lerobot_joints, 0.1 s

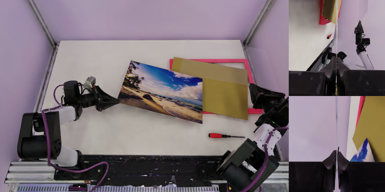R joints -47 61 27 15 -41 79, 303 -425 215, 97 -7 -25, -25 3 -97, 1. L joints 2 85 28 21 64 -63, 278 152 144, 40 -88 -25, 18 -19 96, 1. Camera -178 16 968, 50 1 -86, 0 -100 -1
{"right_j1.pos": -47.0, "right_j2.pos": 60.7, "right_j3.pos": 27.2, "right_j4.pos": 14.6, "right_j5.pos": -41.0, "right_j6.pos": 78.6, "right_grip.pos": 2, "left_j1.pos": 2.1, "left_j2.pos": 84.6, "left_j3.pos": 28.3, "left_j4.pos": 21.3, "left_j5.pos": 63.8, "left_j6.pos": -62.6, "left_grip.pos": 1}

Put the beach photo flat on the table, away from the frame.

{"right_j1.pos": -47.0, "right_j2.pos": 60.7, "right_j3.pos": 27.2, "right_j4.pos": 14.6, "right_j5.pos": -41.0, "right_j6.pos": 78.6, "right_grip.pos": 0, "left_j1.pos": 11.3, "left_j2.pos": 80.3, "left_j3.pos": 34.3, "left_j4.pos": -6.9, "left_j5.pos": 70.6, "left_j6.pos": -42.6, "left_grip.pos": 0}
